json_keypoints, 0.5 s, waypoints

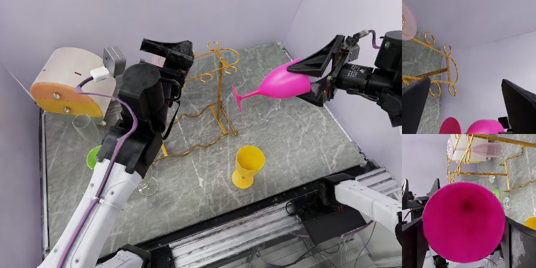R 238 -199 392, 79 55 -28, -9 -35 -93, 82. L 339 59 437, 94 -35 -5, -9 -38 92, 90. Camera -85 147 833, 49 -16 -86, -32 -95 0
{"right": {"points": [143.7, -264.2, 426.0, 243.1, -180.9, 439.8, 233.6, -216.6, 344.4]}, "left": {"points": [226.7, 101.2, 443.4, 333.8, 38.2, 488.2, 344.0, 80.0, 386.5]}}

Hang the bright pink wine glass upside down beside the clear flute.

{"right": {"points": [150.6, -229.4, 435.6, 248.5, -155.6, 453.4, 245.6, -162.5, 392.8]}, "left": {"points": [213.1, 93.5, 440.1, 324.7, 44.8, 491.9, 326.9, 60.1, 381.5]}}
